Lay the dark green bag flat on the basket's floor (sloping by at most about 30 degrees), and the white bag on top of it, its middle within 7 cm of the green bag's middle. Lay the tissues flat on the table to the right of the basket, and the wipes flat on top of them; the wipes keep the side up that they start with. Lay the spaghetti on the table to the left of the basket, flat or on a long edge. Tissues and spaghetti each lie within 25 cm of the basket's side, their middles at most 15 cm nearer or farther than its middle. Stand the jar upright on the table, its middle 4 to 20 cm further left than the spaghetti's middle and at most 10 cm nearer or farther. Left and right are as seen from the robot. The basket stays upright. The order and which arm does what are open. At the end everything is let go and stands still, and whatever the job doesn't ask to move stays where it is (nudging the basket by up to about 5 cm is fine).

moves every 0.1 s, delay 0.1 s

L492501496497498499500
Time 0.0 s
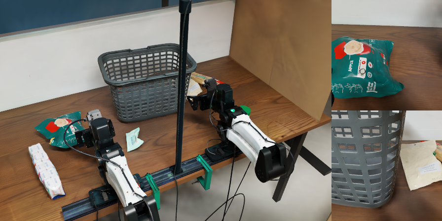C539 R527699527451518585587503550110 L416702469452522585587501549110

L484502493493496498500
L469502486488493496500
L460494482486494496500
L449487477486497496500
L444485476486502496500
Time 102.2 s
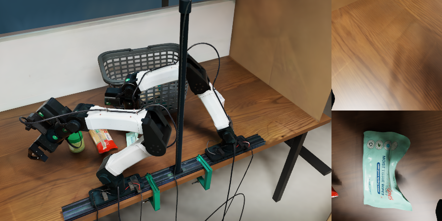C539 R454718487494597525598501520095 L378692430425564517522500598109

R501500501
hold
hold
hold
R498510496500501500493
R495518493500502500493
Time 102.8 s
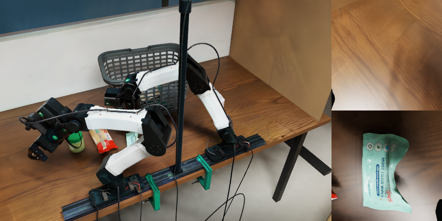C539 R454718488494596526598501520094 L378692430425564517522500598109

R496527495
R499533498
R504534503
R506535506500501497500
R506534508500500497500
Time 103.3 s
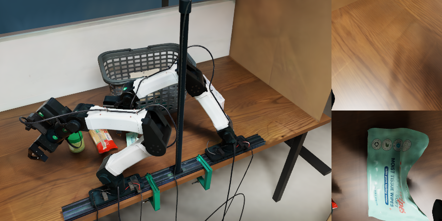C539 R451728486492596526598503519089 L378692430425564517522500598109

R507533508500500497500
R508531509500500497500
R508529510500500497500
R508520509500500497500
R508513507500500497500
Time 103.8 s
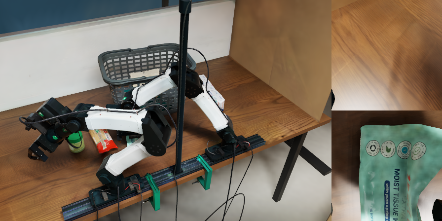C539 R451739487493596526598502518089 L378692430425564517522500598109

R507508506
R506507506
R506507506
R507507506
R506505505
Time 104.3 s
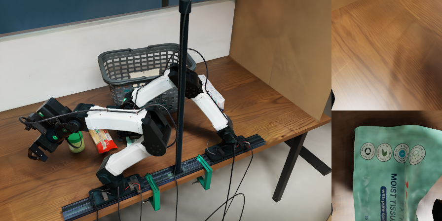C539 R451740488493596526598502518089 L378692430425564517522500598109

R504503503
hold
hold
hold
hold
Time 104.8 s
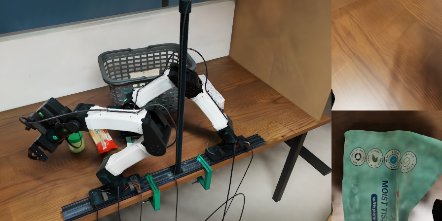C539 R453741489495596526598500519089 L378692430425564517522500598109

R500500500499500500460
R500500500499500500460
R500500500500500500460
R500500499500500500460
R499500498500500500460
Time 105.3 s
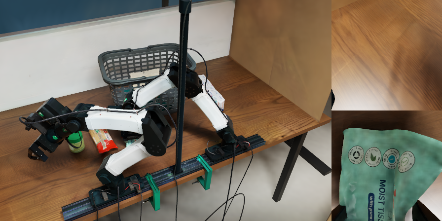C539 R453741489495596526598500518054 L378692430425564517522500598109

R499500499499500500460
hold
R499489498
R499478498
R497468499
R490460500500500504490
R488459498500499506490
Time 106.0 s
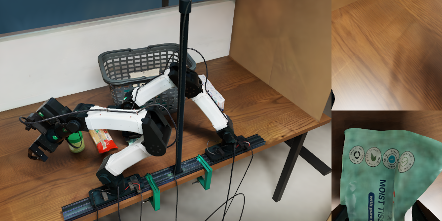C539 R456739489501597526598495518053 L378692430425564517522500598109

R490461497501499508490
R502462492501498508490
R512460488501497508490
R534463488501495506460
R549468488500493505460
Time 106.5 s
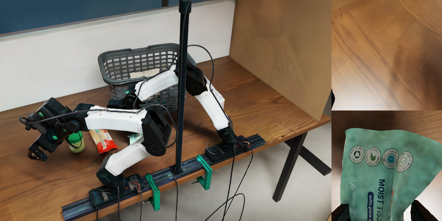C539 R459731488499597526598496519051 L378692430425564517522500598109

R562474498500491505460
R568477506500489505490
R572482514500488505490
R572487521500488504490
R571492524500488503490
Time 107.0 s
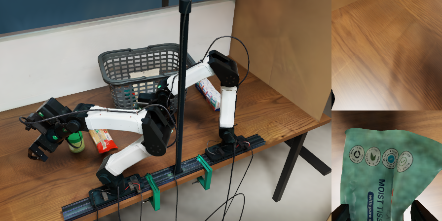C539 R489725490495596526596498528051 L378692430425564517522500598109

R570495524499488503490
R569497524499489503490
R568497524500490503490
R566497523500493502490
R563496523499495501490
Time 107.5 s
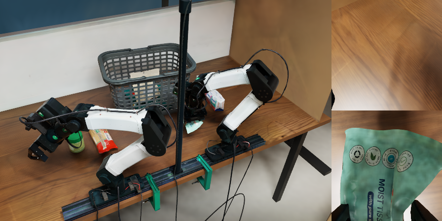C539 R522724503492596526596500529051 L378692430425564517522500598109

R555492524499496501490
R548489525499496501490
R541482533500494502490
R537473545502493503490
R529466559503489504490
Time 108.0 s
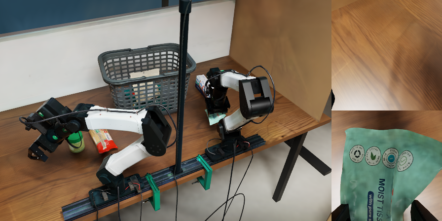C539 R549722516498597524599498515051 L378692430425564517522500598109

R524466565505487504490
R517470571505485504490
R514472576506486503490
R507477580506487503490
R502480581506489503490
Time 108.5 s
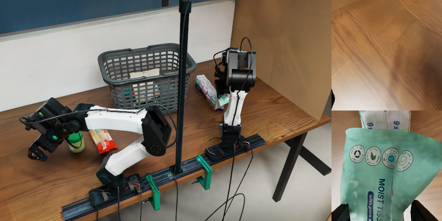C539 R560715542495598520597500524051 L378692430425564517522500598109

R492484579506492503490
R485487576505494503490
R475490562504496503490
R467492553504497504490
R465494537504500503490
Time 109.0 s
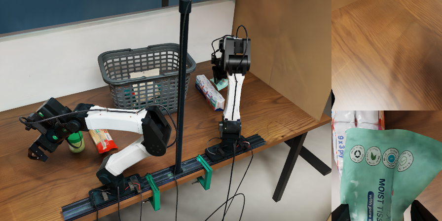C539 R559714572494597521595499532051 L378692430425564517522500598109

R467495529504502503490
R474498518503503503490
R482499514503503502490
R490504510504502502490
R494508509504501502490
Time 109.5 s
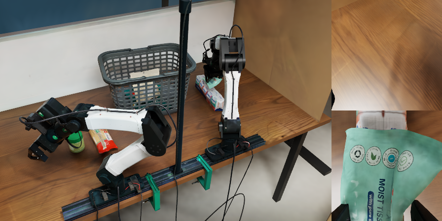C539 R550717579492597522595501532051 L378692430425564517522500598109

R494513503
R494518498
R494512498
R494505499
R494503499
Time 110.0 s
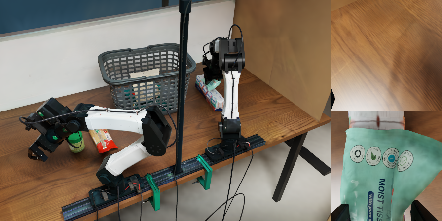C539 R550722581492597525595500532051 L378692430425564517522500598109

R494502499
R494502499
R494502499
R494502498
R495502499
R495502499
R496501499
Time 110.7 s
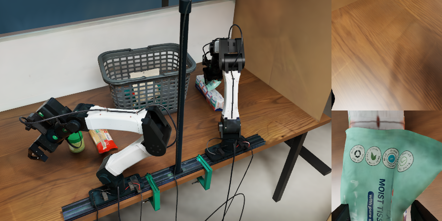C539 R549722581492597525595500531051 L378692430425564517522500598109

R496501498
R497501498
R498501498
R499501499
hold
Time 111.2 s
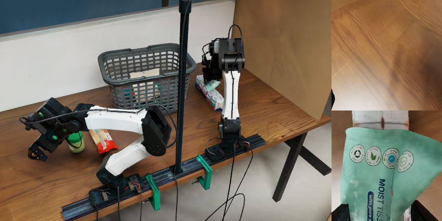C539 R549722581491596525595501531051 L378692430425564517522500598109

hold
hold
R500500499500500499540
R500500499500500499540
R501500500500500499540
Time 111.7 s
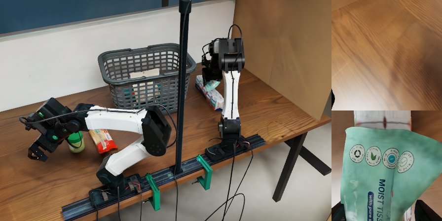C539 R548723581490597524595502531073 L378692430425564517522500598109

R503497502501501499522
R504495503501501499516
R504495503501501499506
R503495503
R503495504
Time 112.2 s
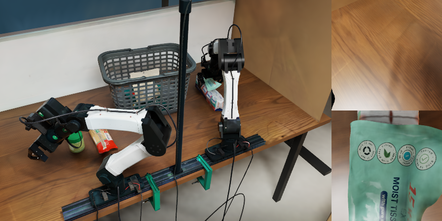C539 R547724580490597523595502532109 L378692430425564517522500598109

R503495504
R502486504
R501477504
R501471504
R500468504503500500500
R501469504504500501500
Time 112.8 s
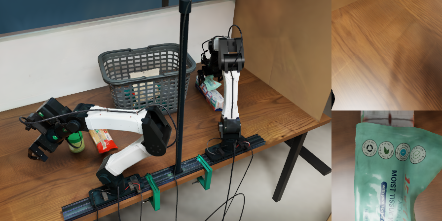C539 R548719580491597521595502532109 L378692430425564517522500598109

R502470504504500501500
R510467498504500503500
R517463493505500504500
R522456485506500503500
R521449479507499501500
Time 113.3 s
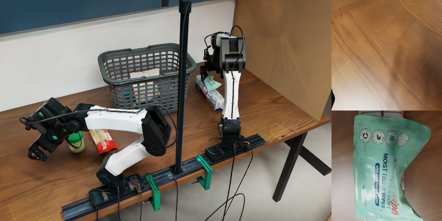C539 R552712577491598518595503530109 L378692430425564517522500598109

R514453480507498500500
R510462483506498499500
R505477491505498500500
R503486496504498500500
R502489498503499500500
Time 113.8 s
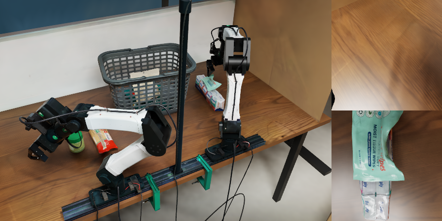C539 R557700571491597522595502530109 L378692430425564517522500598109

R501490498503499500500
R502490498503500501500
R502489498504500501500
R501490498503500501500
R499493499
R498499499
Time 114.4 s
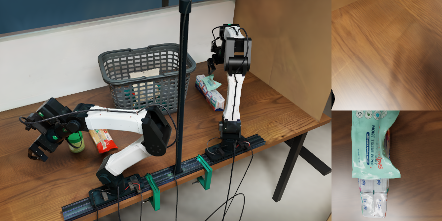C539 R558697571492597524595500531109 L378692430425564517522500598109

R498502499
R499502499
R499502499
R500502499
R500502500
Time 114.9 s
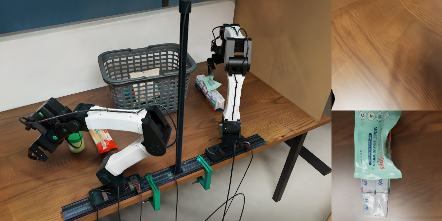C539 R557697571491596525595501531109 L378692430425564517522500598109

R500502499
R500502499
R500502499
R500502499
R500502499
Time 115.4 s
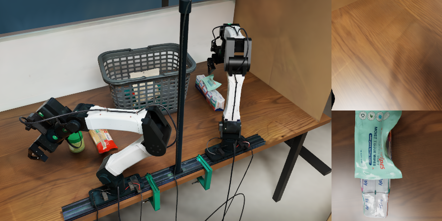C539 R557697571491596525595501531109 L378692430425564517522500598109

R500502500
hold
hold
hold
hold
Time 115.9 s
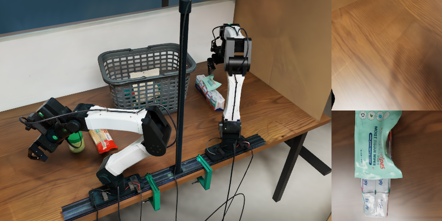C539 R557697571491596525595501531109 L378692430425564517522500598109

done
